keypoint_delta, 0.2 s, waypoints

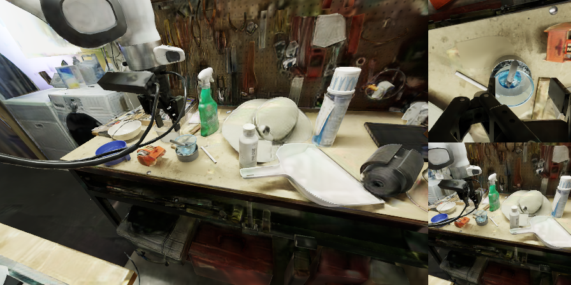R -154 222 427, 3 100 6, -89 0 46, 64. Camera 378, -4 56 83, 100 8 0

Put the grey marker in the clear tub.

R504500500504500498495500501
